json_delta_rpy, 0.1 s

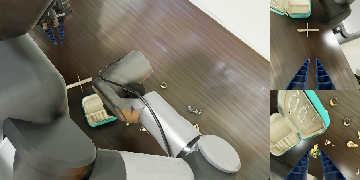R 239 -66 62, 8 4 -100, 62 -79 1, 25. L 224 268 104, -18 -47 -86, -94 34 0, 15. Camera 32 -357 955, 28 35 -89, 78 -62 0

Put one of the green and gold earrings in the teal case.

{"right": {"position": {"x": -4.6, "y": 12.0, "z": -0.3}, "rotation": {"roll": 0.2, "pitch": -0.3, "yaw": -0.7}, "grip": 0.18}, "left": {"grip": 0.16}}
